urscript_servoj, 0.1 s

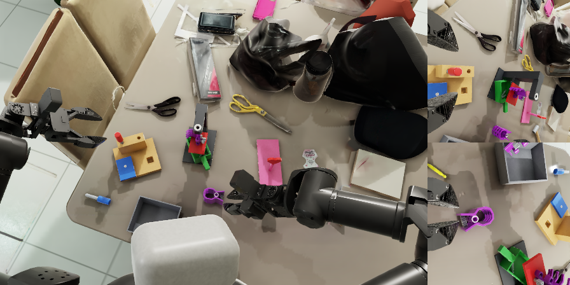R joints -105 -62 125 -132 -79 31 -3, 345 -86 71, 21 53 -82, 93 -37 0, 20. L joints -26 61 -11 -98 22 36 -73, 505 304 189, 29 -70 -66, -93 -38 0, 65. Camera 32 -48 1164, 42 2 -91, 7 -100 1
servoj([-1.8255, -1.0793, 2.1894, -2.3112, -1.3703, 0.5437, -0.0602]) # right
rq_move(200) # right
servoj([-0.4580, 1.0600, -0.1838, -1.7182, 0.3922, 0.6319, -1.2776]) # left
rq_move(76) # left

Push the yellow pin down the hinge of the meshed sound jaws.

servoj([-1.8647, -1.1235, 2.1882, -2.3416, -1.3725, 0.5736, -0.0340]) # right
rq_move(190) # right
rq_move(72) # left
